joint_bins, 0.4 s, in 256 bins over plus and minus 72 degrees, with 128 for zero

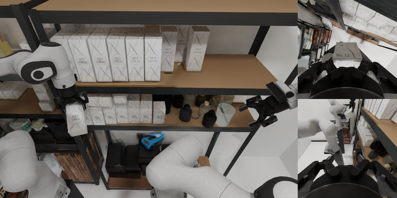R joints 41 -79 -70 -104 -21 56 -142, 180 -621 321, -1 77 -64, 100 0 -1, 85. L joints -56 -53 22 -151 14 97 -110, 250 165 283, -7 -1 -100, 35 -94 -1, 76. Camera -326 -200 869, 75 1 -66, 1 -100 0

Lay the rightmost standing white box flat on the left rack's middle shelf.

128 128 128 128 128 128 128 255 164 125 138 125 134 133 111 165
